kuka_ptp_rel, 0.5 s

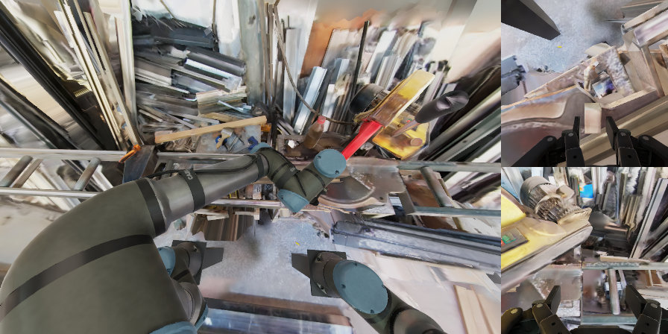R joints -130 -84 -91 -72 107 -37, 378 -695 437, 49 -3 -87, 0 -100 4, 88. L joints -137 -108 -103 -50 92 -199, 325 -216 125, 12 -6 -99, 47 88 0, 38. Camera 86 -14 777, 46 7 -89, 6 -100 -5

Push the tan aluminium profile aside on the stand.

L: PTP_REL {A1 0.79, A2 3.17, A3 1.68, A4 -6.89, A5 -0.11, A6 -5.39}
L: GRIP(64.2)
